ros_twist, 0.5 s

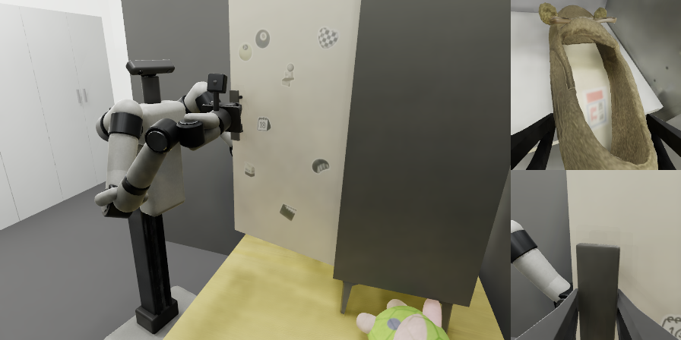R 435 -56 541, -26 95 15, 96 26 -1, 30. L 735 108 396, 87 -23 -43, -12 -96 27, 77. Base. Camera 963 -742 678, -52 78 -34, 83 56 0

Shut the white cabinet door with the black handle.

right_twist: {linear: {x: 0.000, y: 0.000, z: 0.001}, angular: {x: 0.00, y: 0.00, z: 0.00}}
right_gripper: {position: 0.000}
left_twist: {linear: {x: 0.085, y: 0.000, z: -0.002}, angular: {x: -0.02, y: 0.02, z: 0.25}}
left_gripper: {position: 0.037}
cmd_vel: {linear: {x: 0.000, y: 0.000}, angular: {z: 0.000}}
